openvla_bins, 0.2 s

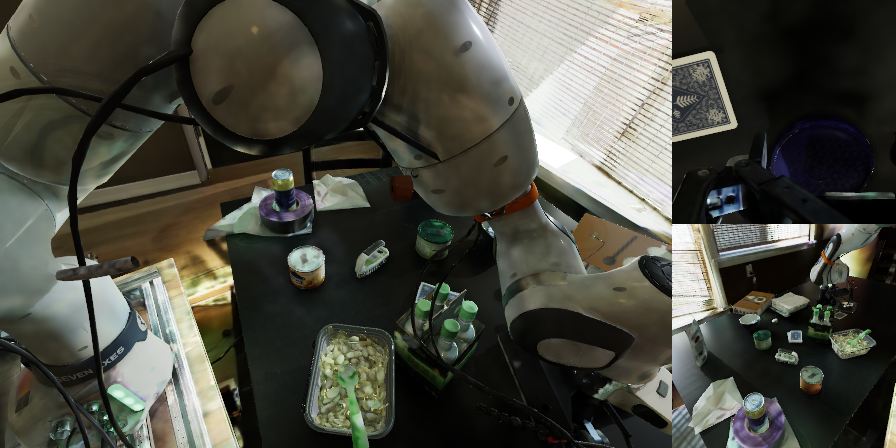R 335 317 560, 0 76 65, -3 -65 76, 88. Camera 641, -1 -76 -65

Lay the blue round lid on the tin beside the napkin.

128 131 131 128 128 128 255
